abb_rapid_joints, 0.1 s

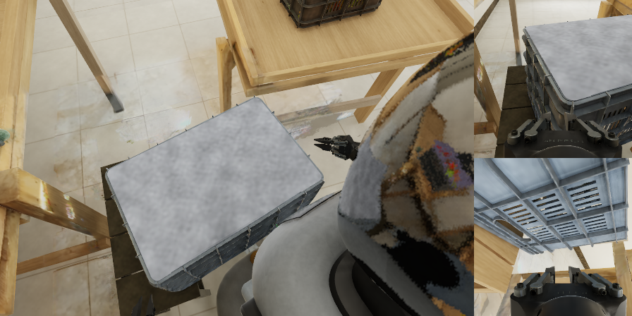R joints -107 49 47 95 -54 40 12, 330 -351 198, 78 51 -37, 42 3 91, 21. L joints 148 -80 -81 -135 -32 2 42, 162 336 326, 73 -28 -62, -35 -94 0, 21. Camera 69 142 1042, 38 -23 -90, -51 -86 0
T_ROB_R: MoveAbsJ [-106.6,48.5,46.5,94.9,-54.4,39.8,12.2], vmax, fine, tool0;
T_ROB_R: g_MoveTo 21.1;
T_ROB_L: MoveAbsJ [147.7,-79.6,-80.7,-135.2,-32.4,2.3,41.6], vmax, fine, tool0;
T_ROB_L: g_MoveTo 21.5;

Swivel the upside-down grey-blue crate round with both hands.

T_ROB_R: MoveAbsJ [-97.2,43.9,36.2,82.1,-75.0,42.5,32.4], vmax, fine, tool0;
T_ROB_R: g_MoveTo 0.0;
T_ROB_L: MoveAbsJ [148.7,-82.6,-74.8,-135.3,-27.1,-1.1,39.9], vmax, fine, tool0;
T_ROB_L: g_MoveTo 0.0;
